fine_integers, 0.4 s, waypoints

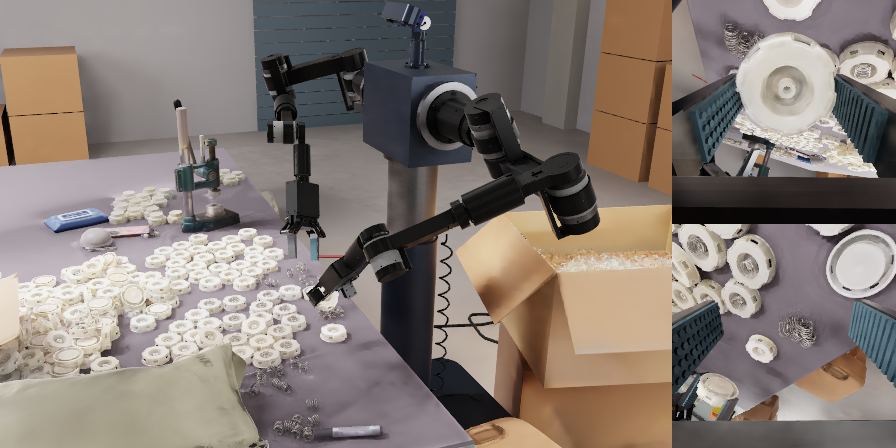R 327 34 124, 14 45 -88, -82 -45 -36, 80. L 346 254 121, 5 -72 -70, 92 31 -26, 59. Camera 868 1736 873, -33 -88 -34, -94 35 0
32675,3427,12381,-23246,12774,1358,7986,34614,25394,12074,13648,21316,-8610,5914

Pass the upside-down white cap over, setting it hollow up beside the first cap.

30057,2491,7381,-23983,16857,686,8226,32678,30269,7172,16169,24203,-4000,4788
